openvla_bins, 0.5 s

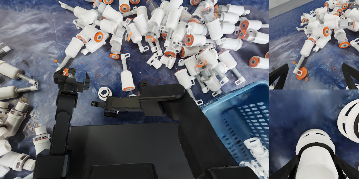R -137 111 893, -15 23 96, 12 -96 25, 64. L -278 -83 702, -6 -79 61, 94 16 30, 99. Camera 955, 5 -26 -96

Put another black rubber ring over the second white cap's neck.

127 129 130 128 129 125 159 128 128 128 128 128 128 253
